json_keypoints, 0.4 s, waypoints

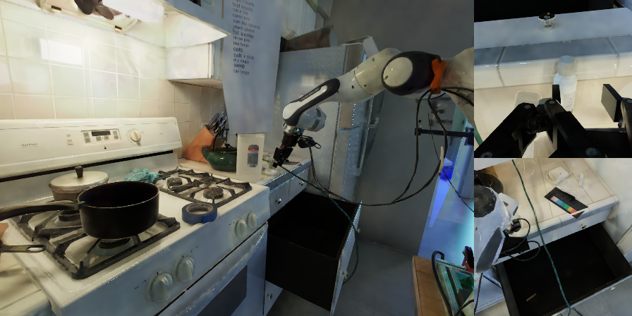R 701 -368 68, 34 0 -94, 7 100 3, 48. Camera 262 658 328, 54 -81 -21, -83 -56 5
{"arm": {"points": [660.7, -369.1, 181.2, 698.9, -402.6, 67.3, 703.6, -334.4, 69.3]}}

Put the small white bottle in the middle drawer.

{"arm": {"points": [667.6, -379.5, 182.9, 705.9, -414.4, 69.5, 711.0, -346.6, 70.7]}}
